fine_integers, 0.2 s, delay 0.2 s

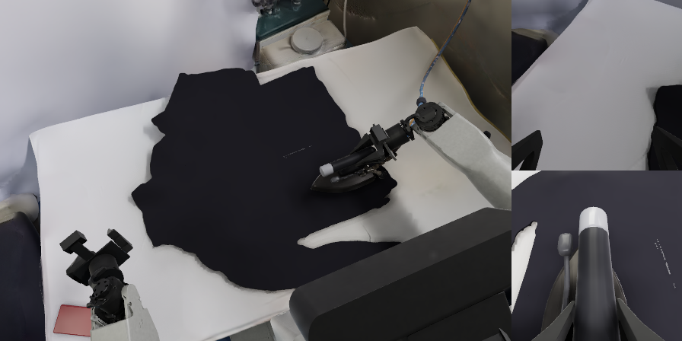R 428 -298 136, 0 83 -55, 100 -2 -2, 32. L 442 428 163, 74 29 -60, 38 -92 2, 89. Camera 174 107 992, 35 -14 -93, -36 -93 0
42843,-29778,13593,-16457,-15965,-8632,3168,44150,42758,16293,-26277,-5345,-13182,8924

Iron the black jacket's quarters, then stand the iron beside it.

41683,-26083,11011,-15974,-16237,-8200,0,47377,38677,16888,-27564,-2117,-13853,8982
